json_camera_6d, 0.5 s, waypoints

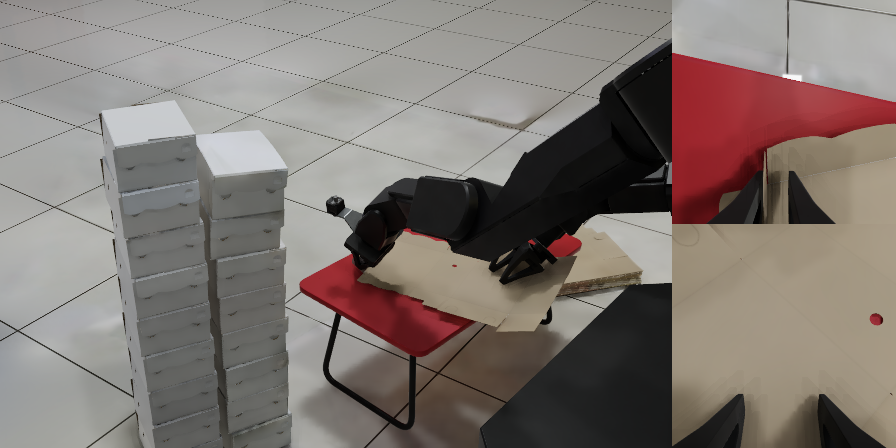R 304 89 1579, -68 71 16, -30 -47 83, 41. L 50 70 1594, -22 56 80, 58 -58 57, 13. Camera 871, -1 -87 -49
{"right": {"position": [0.304, 0.089, 1.579], "rotation": [-0.668, -0.518, -0.534, -0.297, -0.472, 0.830], "gripper": 0.041}, "left": {"position": [0.050, 0.070, 1.594], "rotation": [-0.781, -0.592, 0.200, 0.585, -0.578, 0.569], "gripper": 0.013}}

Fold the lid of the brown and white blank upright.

{"right": {"position": [0.306, 0.095, 1.578], "rotation": [-0.679, -0.516, -0.522, -0.294, -0.461, 0.837], "gripper": 0.040}, "left": {"position": [0.050, 0.069, 1.595], "rotation": [-0.779, -0.596, 0.197, 0.586, -0.580, 0.565], "gripper": 0.000}}
